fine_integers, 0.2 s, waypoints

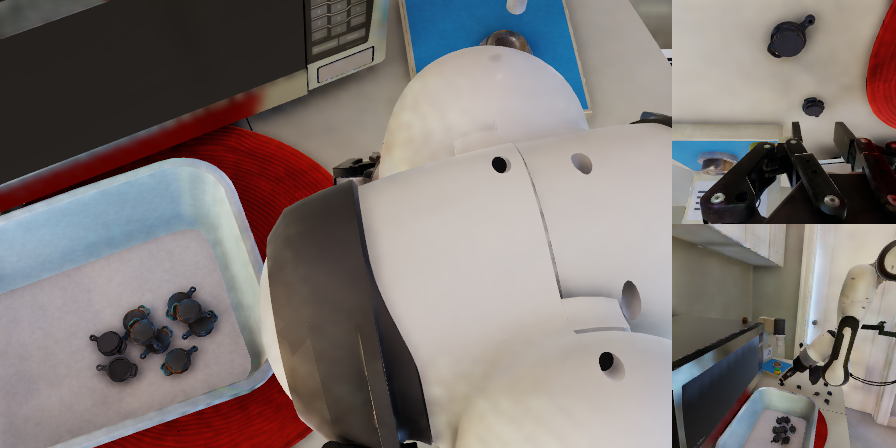R 672 -138 40, 63 -13 -77, 20 98 0, 37. Camera 162 90 954, 45 -14 -88, -31 -95 0
67237,-13787,4009,2468,24338,-934,3688

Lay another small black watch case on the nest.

68454,-14071,1808,2470,24357,-940,3729
